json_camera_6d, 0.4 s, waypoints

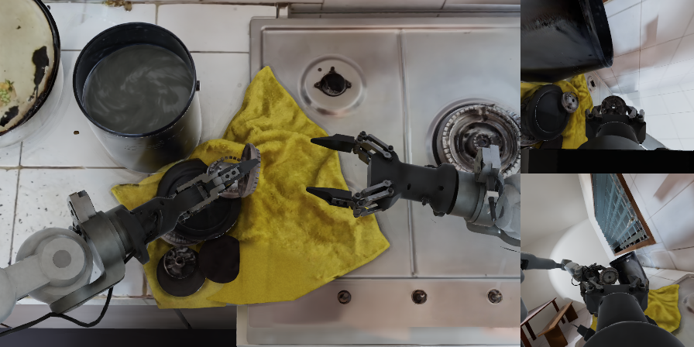R 71 -12 1104, -98 -17 -4, 11 -74 66, 89. L -21 -6 1116, 82 -45 36, 29 -21 -93, 75. Camera 1222, 0 -30 -95
{"right": {"position": [0.071, -0.012, 1.104], "rotation": [0.142, -0.645, -0.751, 0.108, -0.744, 0.659], "gripper": 0.089}, "left": {"position": [-0.021, -0.006, 1.116], "rotation": [-0.499, -0.866, 0.042, 0.291, -0.213, -0.933], "gripper": 0.075}}

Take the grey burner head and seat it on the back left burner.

{"right": {"position": [0.052, -0.013, 1.107], "rotation": [0.272, -0.672, -0.689, 0.045, -0.706, 0.707], "gripper": 0.089}, "left": {"position": [-0.009, -0.019, 1.106], "rotation": [-0.598, -0.776, 0.200, 0.032, -0.273, -0.962], "gripper": 0.034}}
